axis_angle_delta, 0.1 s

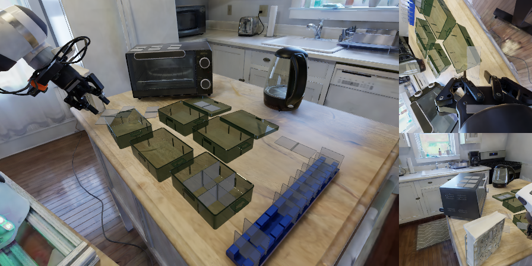R 388 85 80, 33 -49 -81, -44 68 -59, 57. Camera 9 -560 384, 71 45 -54, 52 -85 -4

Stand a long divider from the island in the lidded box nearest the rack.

position: -0.4 0.6 -1.6; rotation: -0.87 -0.49 0.05 9.8; gripper: 4.9
